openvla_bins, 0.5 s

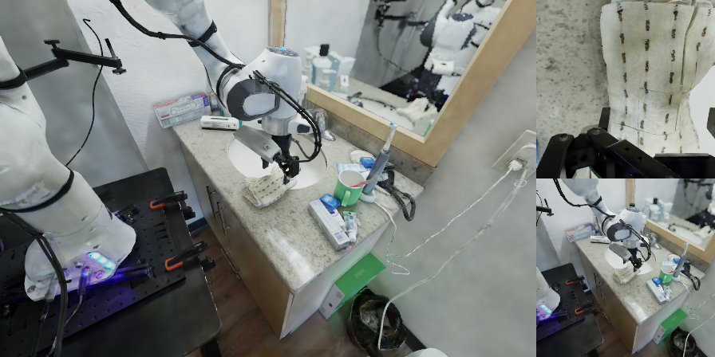R 23 -10 684, -2 72 70, -68 -52 52, 88. Camera 518, 1 -72 -70

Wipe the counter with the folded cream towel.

128 135 135 128 128 128 255
